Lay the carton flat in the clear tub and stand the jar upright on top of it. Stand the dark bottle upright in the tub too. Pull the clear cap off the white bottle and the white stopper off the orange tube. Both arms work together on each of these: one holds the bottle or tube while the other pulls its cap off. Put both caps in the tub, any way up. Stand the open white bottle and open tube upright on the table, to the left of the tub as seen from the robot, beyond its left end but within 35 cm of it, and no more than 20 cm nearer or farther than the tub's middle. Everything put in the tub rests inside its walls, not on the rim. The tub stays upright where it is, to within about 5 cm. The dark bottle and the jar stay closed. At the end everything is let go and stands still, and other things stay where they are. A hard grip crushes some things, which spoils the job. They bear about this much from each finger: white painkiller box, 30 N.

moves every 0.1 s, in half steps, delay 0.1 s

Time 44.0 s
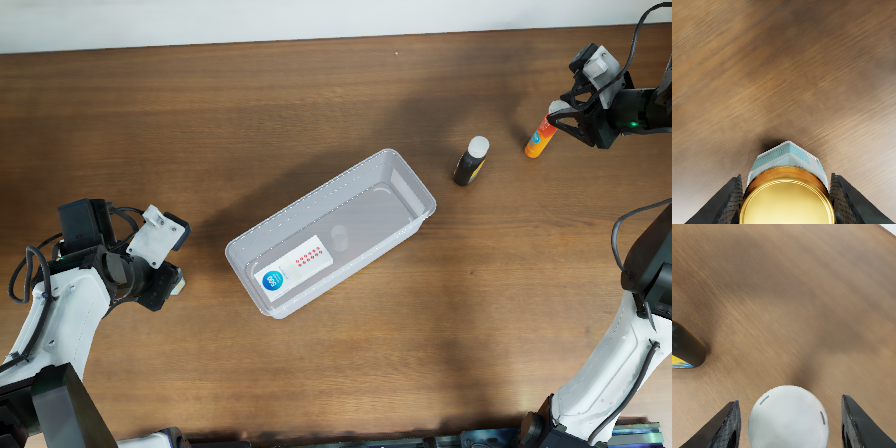C569 R593692371444571543561500580043 L439716310516594531588501453039

L502508492497500501462
L502508492
R500496500500500500460 L502508492
R500496500500500500460 L501508494
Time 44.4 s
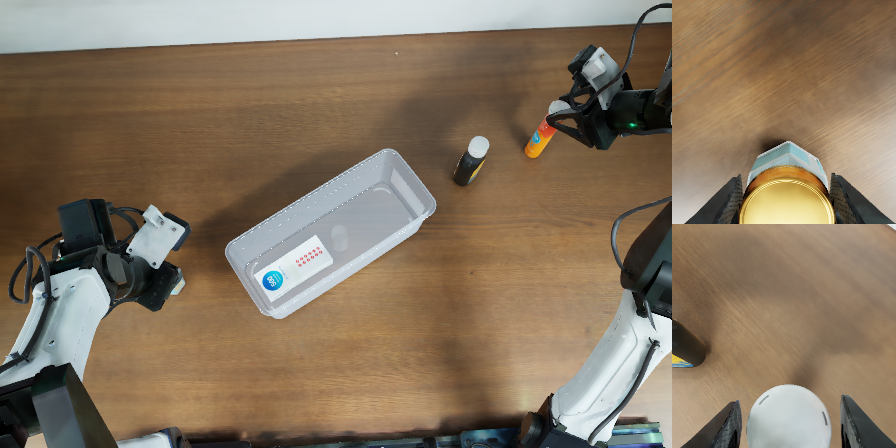C569 R593692371443571542561501580036 L439716310516594531588501453039

R500496500502500501465 L502508492
R500496500502500501465 L502508492
R500496500500500500465 L501508494
L502508492
R500496500 L502508492
R502496501 L501508494
R500496500 L501508494
R500496500 L502508492
R500496500 L502508492
R502496501 L502508492
L502508492
R501496503 L501508494
R501496503 L502508492
R501496503 L501508494
R501496503 L502508492
R501496503 L502508492
R500484500 L501494494
R500474500 L502482492
R492458485 L503456495497494501490
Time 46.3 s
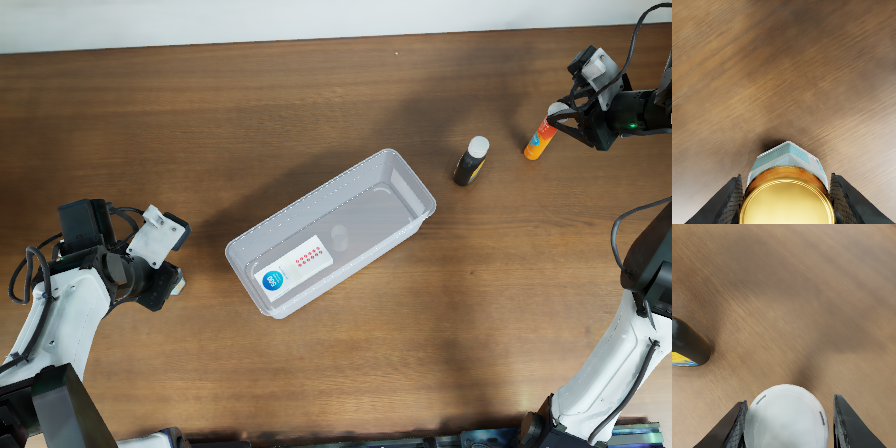C569 R593692370443571541561503579036 L439716310516594531588500453039

R483446472507500499490 L502430501500488500490
R467426448507496499490 L507396521507474504490
R456406431508490497490 L515366543517462506490
R441398424508480497490 L531356546520452505490
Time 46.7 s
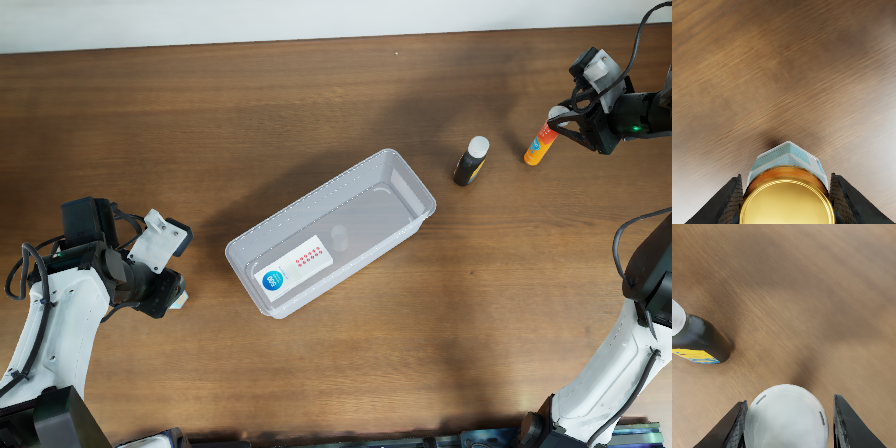C569 R590685364443572539560504580036 L443707305515596524591496459039

R434404421510472498490 L541360543518444504490
R439424434510470498490 L546378538516442503490
R443434448512472499490 L545392535514442503490
R454444466515478501490 L532410529514448503490
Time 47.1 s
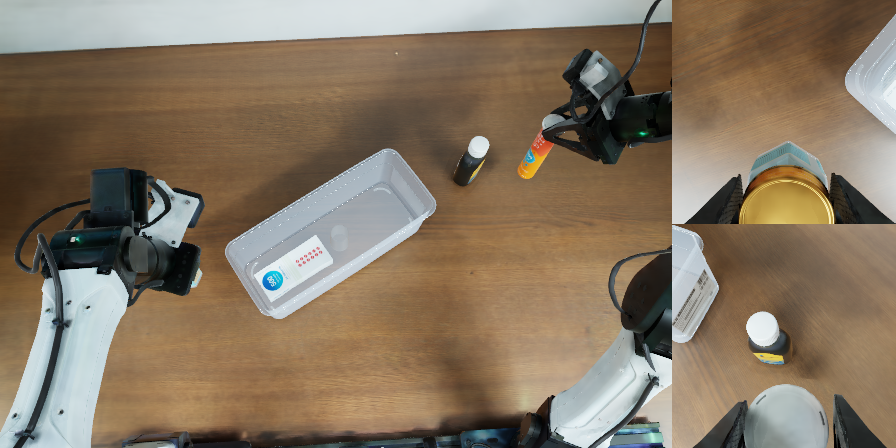C569 R581675352439573530550506586036 L454692309508596527598498479039

R450436471518478500490 L537418529515450501490
R441426466517476502490 L543422530514450503490
R427424467517474502490 L557430530515450501490
R422424473519474503490 L561440534515448501490
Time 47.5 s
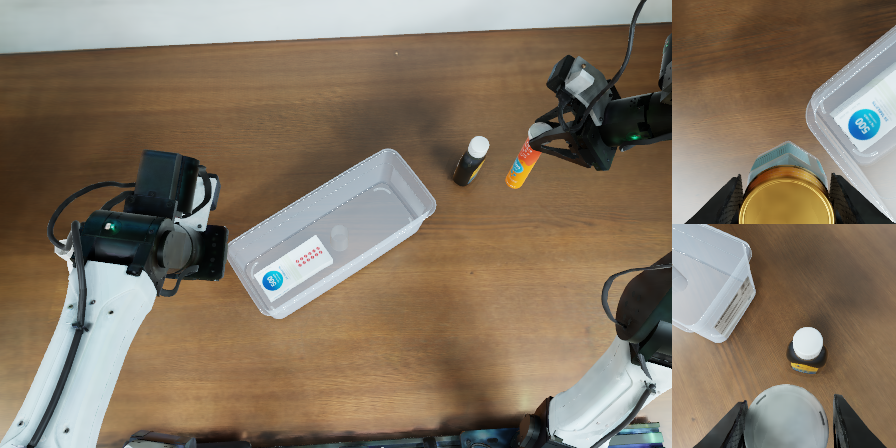C569 R573669347436573523541506591036 L463684310501596529600500497039

R417434479517474502490 L563458531513446500490
R413442486516474503490 L565468532513446500490
R413454491513476504490 L563484531513446500490
R413464491513476504490 L560496532513446500490
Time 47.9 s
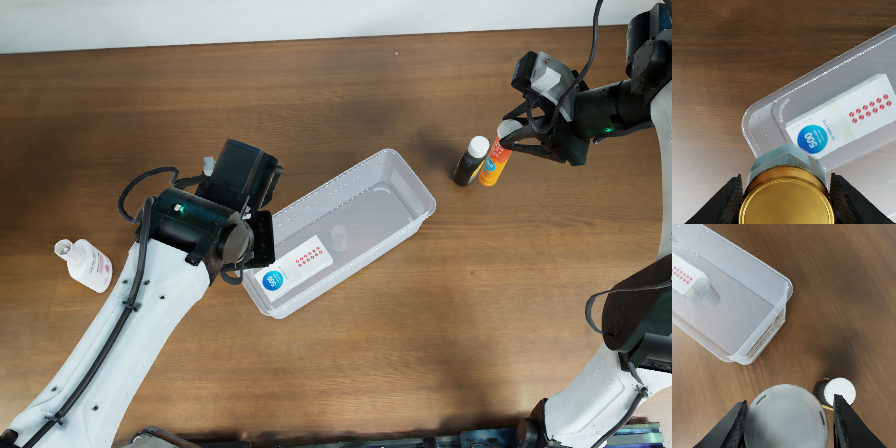C569 R559664345433573517528503596036 L476684312493596528599502516039

R412474488509478504490 L552512530514446498490
R412480484506478505490 L546522529516448499490
R419482478506482505490 L534528530516452499490
R427482475506484505490 L523534525516454499490
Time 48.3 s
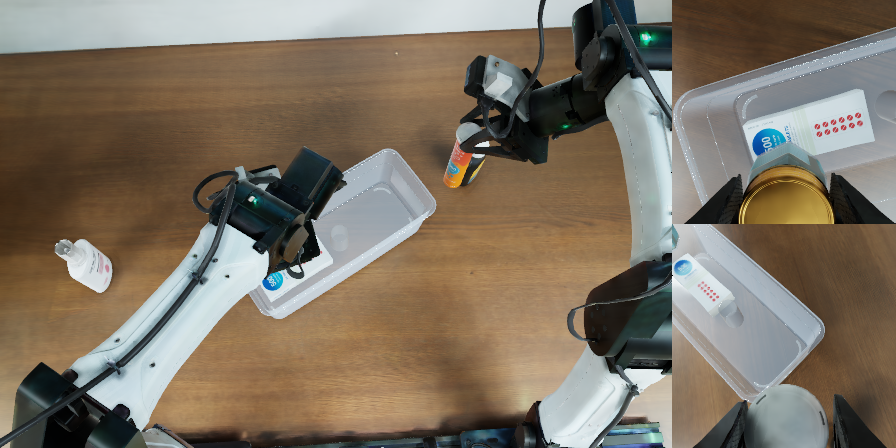C569 R545663342432573508514502599036 L486692314486595527593503537039

R438484472505490507490 L510534521513460500490
R446484465504494506490 L498536513511464501490
R456484463502498505490 L491534509507472504490
R461482465 L492528507507478504490
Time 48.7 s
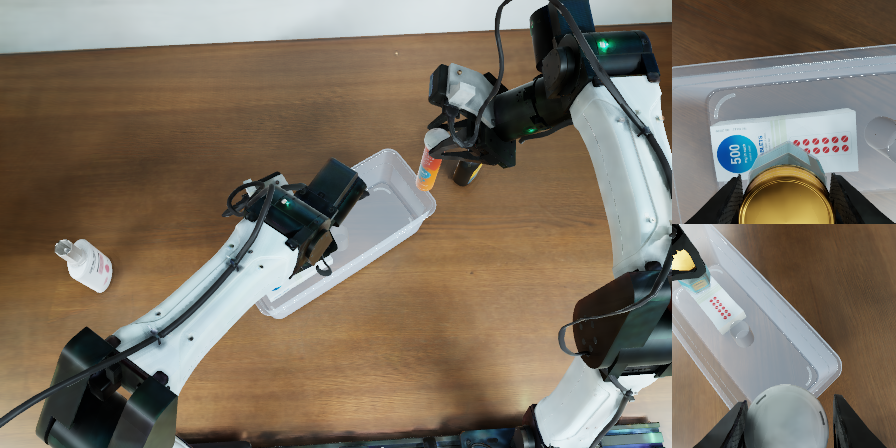C569 R536663340431572506509500600036 L487699316483595527585501552039

R468484469 L494522508507484504490
R473488473 L494518508507488504490
R478490476 L494512508505492503490
R482490478 L494510508505494503490
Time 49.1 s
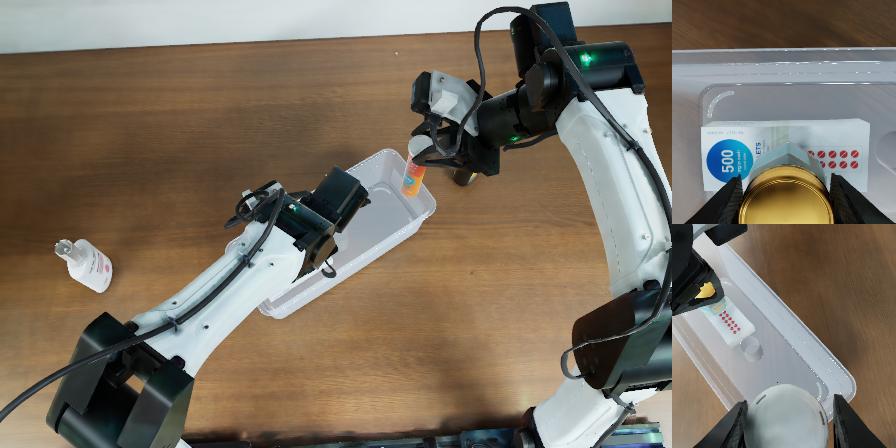C569 R532662337430571506509501600036 L487704315481595526582501557039

R486490480 L496506509505496503490
R487490480 L494506508505496504490
R487490480 L494504508505498504490
R487492480 L496502509505498503490
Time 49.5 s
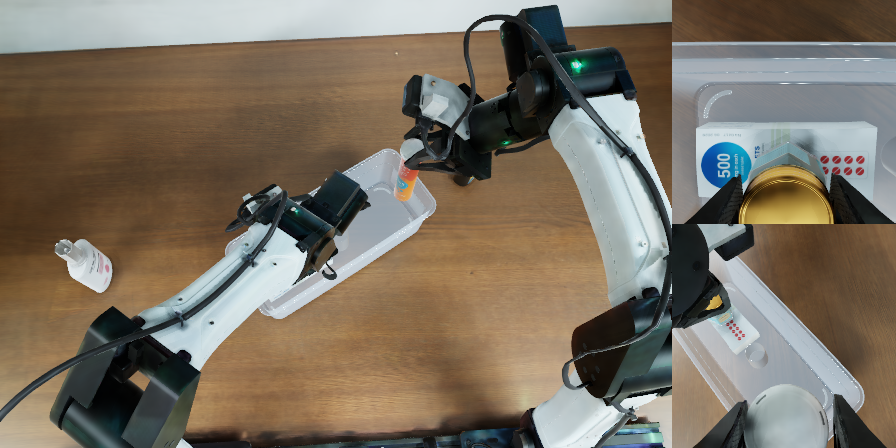C569 R529662336430571506509501600036 L487707315481595526582500558039

R487492480 L496500509505498503490
R487492480 L496500509505498504490
R491490482 L494500508505498504490
R496490485 L496500509505498503490
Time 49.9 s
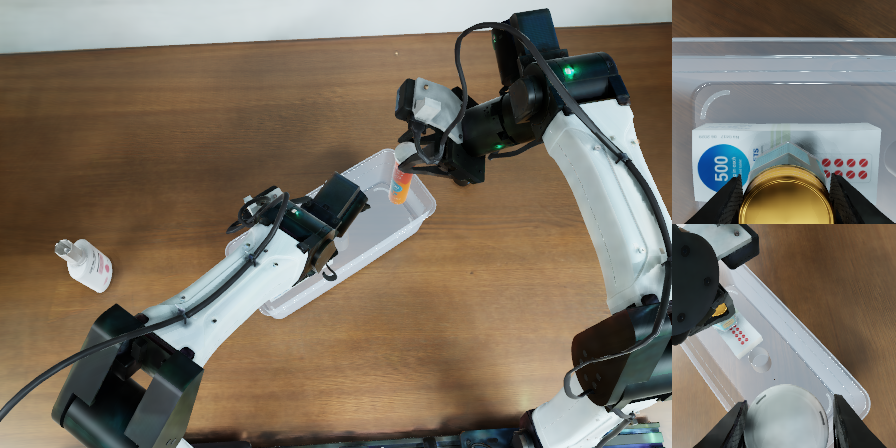C569 R528662335430571506509501600036 L487708315481595526582501558039

R497490487 L496500509505498503490
R499492488 L496500509505498503490
R499492488 L496500509505498504490
R499492488 L496502509505498504490
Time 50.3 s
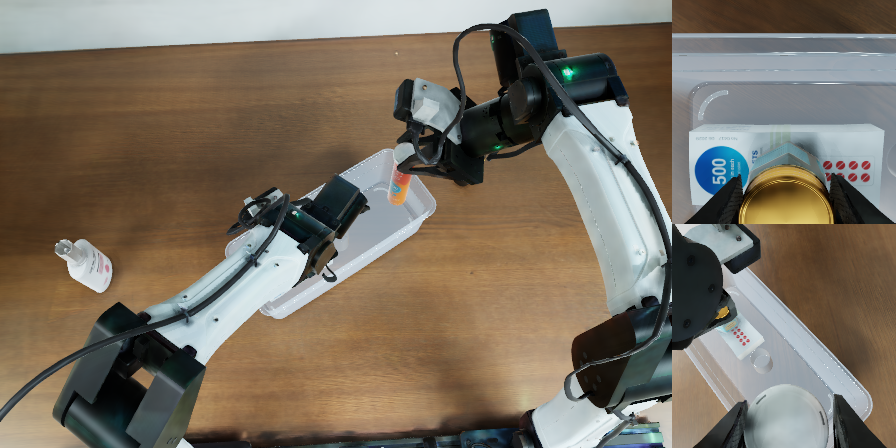C569 R528662334430571506510501599036 L487709315481595527582500558039

R498492490 L496504509505498504490
R498494495 L496504509505498504490
L496502509505498504490
L494502508505498504490
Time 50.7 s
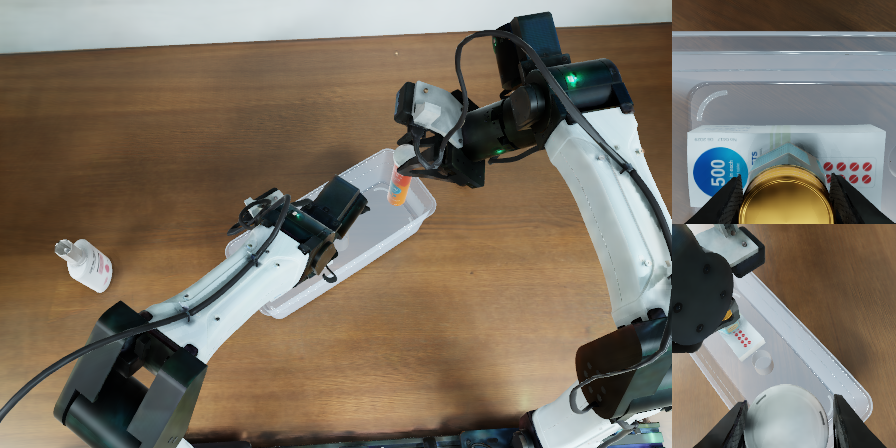C569 R527661333430571507510500600036 L487709315481594527582500558039

L494502508505498504490
L494502508505498504490
L495502506
L496502505
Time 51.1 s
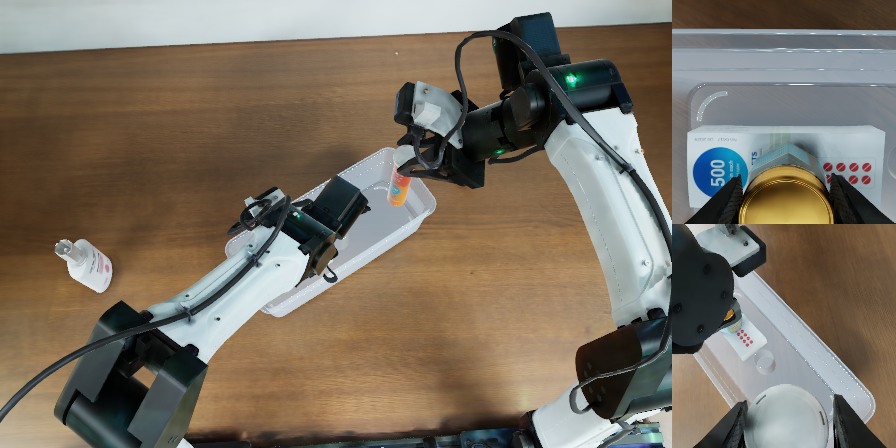C569 R527661333430571507510500600036 L487709316480594528582500558039

L495502502
L495502502
L497502501
hold
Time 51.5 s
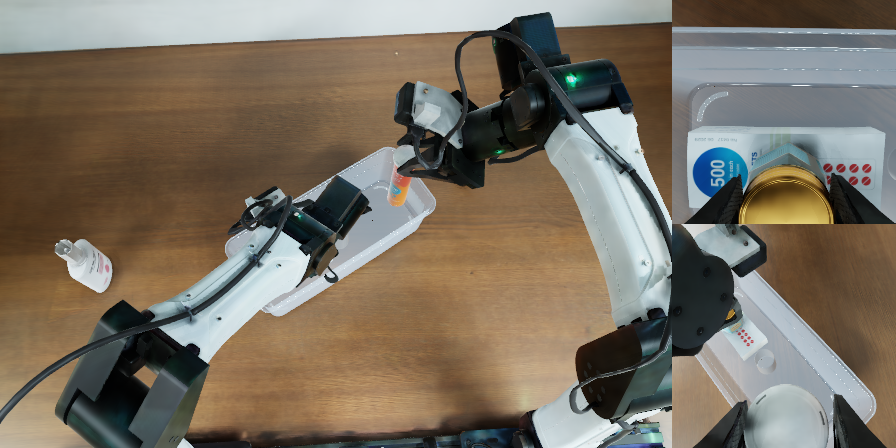C569 R527661333430571507510500600036 L487709316479594529581500558039

hold
hold
hold
hold
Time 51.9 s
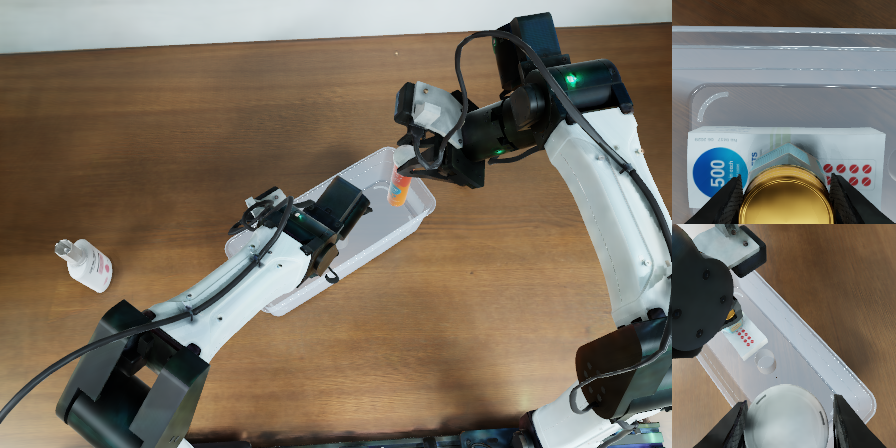C569 R527661333430571507510500600036 L487709316479593529581500558039

L498502499498500499532
L500502500498500499532
L501500498498500499525
L502490501
L504486502
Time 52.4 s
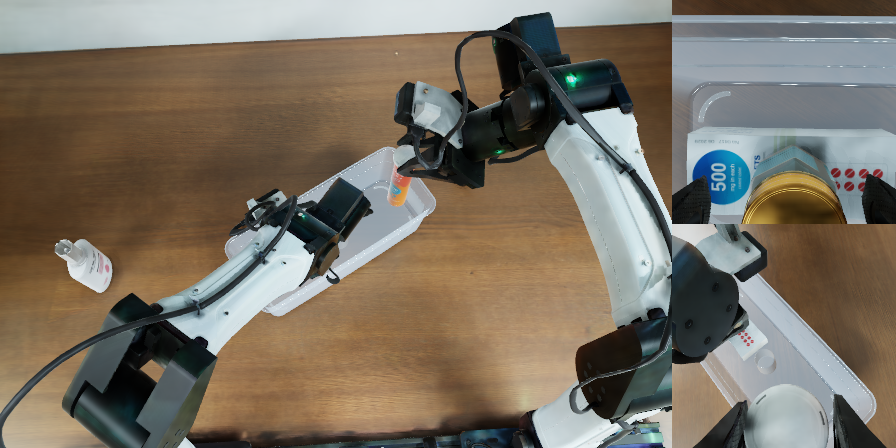C569 R527661333430571507510500600036 L487711316477594527581503558069

L504486502
L504474502
L504462500
L508434502505500494500
L515412510508500493500
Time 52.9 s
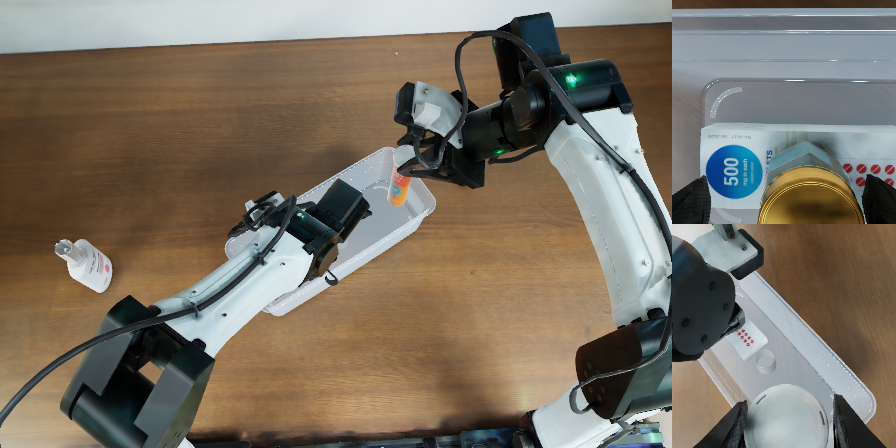C569 R527661333430571507510500600036 L485709314475594524581506558069

L523400516515508492500
L522402518517514493500
L518420513521526499500
L518434513524538505500
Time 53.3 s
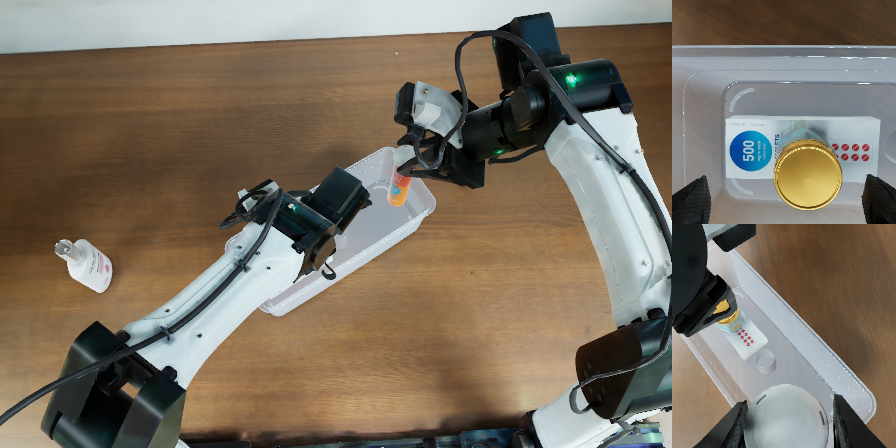C569 R527661333430571507510500600036 L486697314478593530583502556069

L521448512526546511500
L517464511526550515500
L516478508523552516500
L516480508522552518500
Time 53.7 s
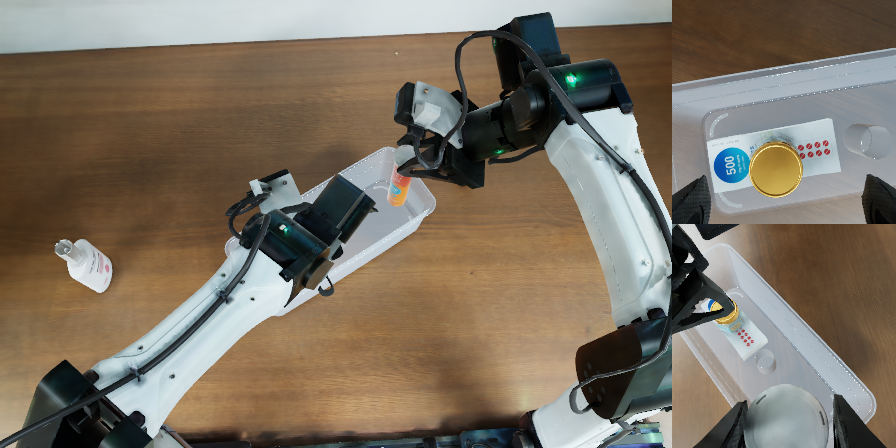C569 R527661333430571507510500600036 L490691317485587548593496536069

L518480509523552516500
L520480510523552516500
L521482508524552514500
L522484506524554514500
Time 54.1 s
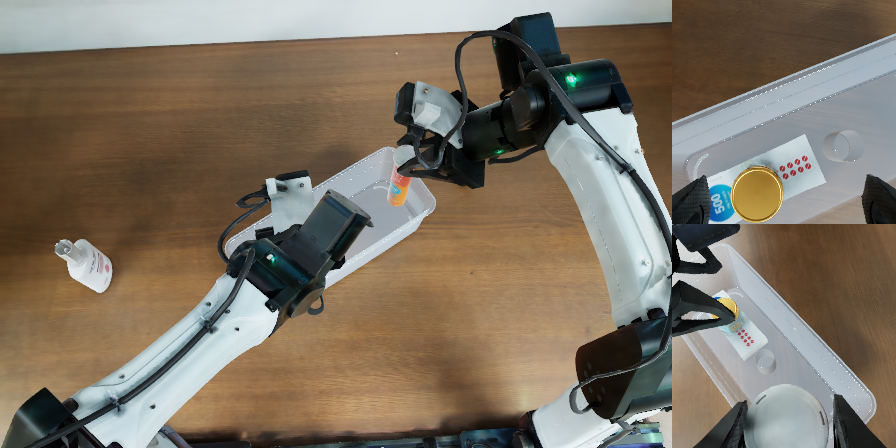C569 R527661333430571507510500600036 L493689321495578563599495513069

L524486505523554511500
L527488504522554511500
L530490502519556507500
L530490502520556505500
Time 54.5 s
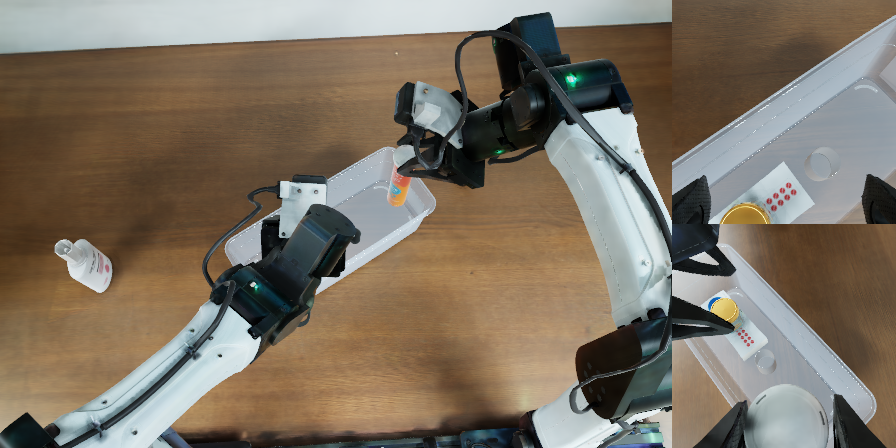C569 R527661333430571507510500600036 L498686323510567573599497489069

L530490503519556503500
L532490502520558501500
L535490502519560498500
L538488499520560496500
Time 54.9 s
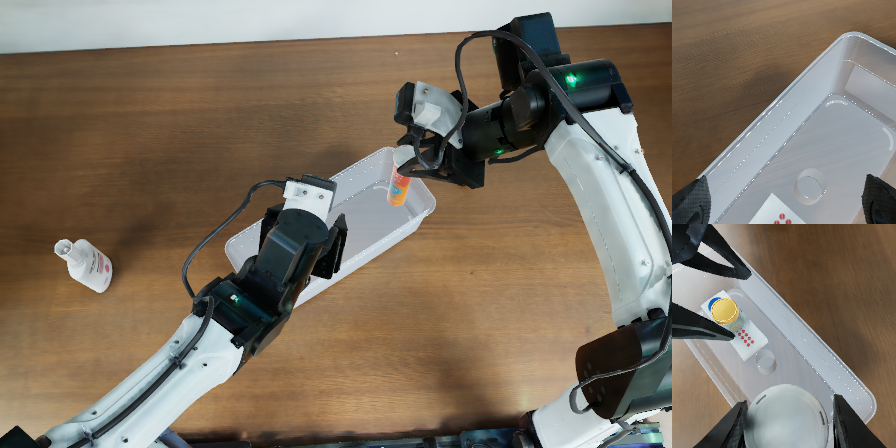C569 R527661333430571507510500600036 L500685325528557577594499467069

L541486498520562492500
L545486495521562490500
L546488493519564489500
L546498492516564490500
